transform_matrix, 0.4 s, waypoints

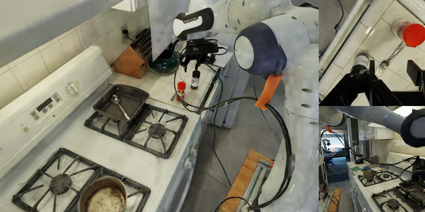R 541 -394 179, 1 -1 -100, 68 73 0, 54. Camera 155 390 777, 42 -57 -71, -80 -60 0
matrix: -0.732 0.682 0.013 0.541 0.682 0.732 -0.006 -0.394 -0.013 0.004 -1.000 0.179; gripper: 0.054

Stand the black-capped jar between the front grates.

matrix: -0.883 0.469 0.000 0.541 0.469 0.883 0.002 -0.477 0.001 0.002 -1.000 0.179; gripper: 0.072
